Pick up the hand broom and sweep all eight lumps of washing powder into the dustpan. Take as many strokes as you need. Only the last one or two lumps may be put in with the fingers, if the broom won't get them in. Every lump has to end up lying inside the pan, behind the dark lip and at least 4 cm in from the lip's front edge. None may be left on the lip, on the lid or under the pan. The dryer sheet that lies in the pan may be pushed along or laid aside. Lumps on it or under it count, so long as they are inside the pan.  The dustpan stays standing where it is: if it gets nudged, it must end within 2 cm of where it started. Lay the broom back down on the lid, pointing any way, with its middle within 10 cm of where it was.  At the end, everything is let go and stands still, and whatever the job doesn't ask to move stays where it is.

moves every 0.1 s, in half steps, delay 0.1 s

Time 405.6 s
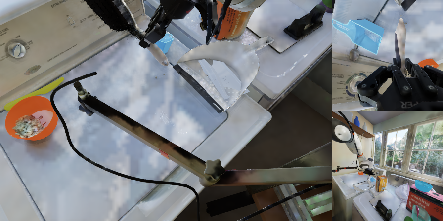C563 R485609357441580493488483402023e606497314

R495506495
R492504494
R493504498
R494504502
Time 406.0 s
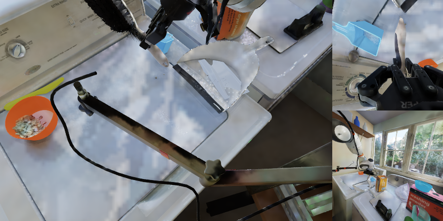C563 R485609356441580492488482402023e606497314

R497504505
R499502504
hold
hold
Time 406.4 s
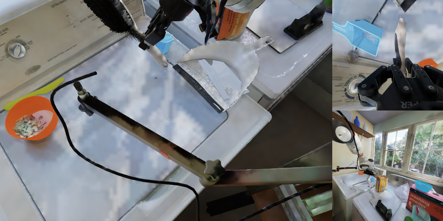C563 R484610356441580492488481403023e605497314

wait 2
R499510502501500498490
R497516503501500496490
R495522503
R494518502
R494520500500500494490
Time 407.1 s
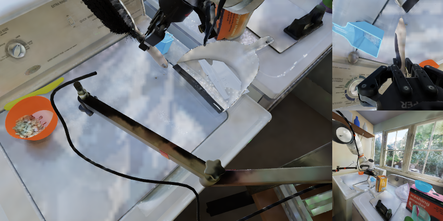C563 R484611356441580492488481403023e605498314

R494520502500500494490
R492520502500500492490
R492520500498500492490
R494516500498500492490
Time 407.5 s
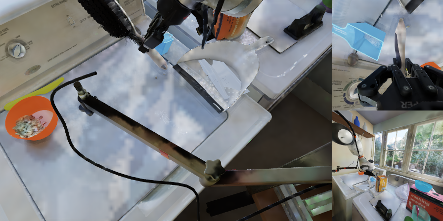C563 R483614357443582492488482402023e603499315

R495510497497500495490
R499506496
R501502496
R501502496
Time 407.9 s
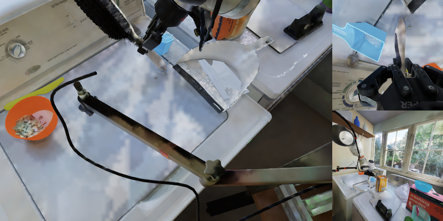C563 R482615357443582492488482402023e602500315

R501502496
hold
R501504498
R499506498
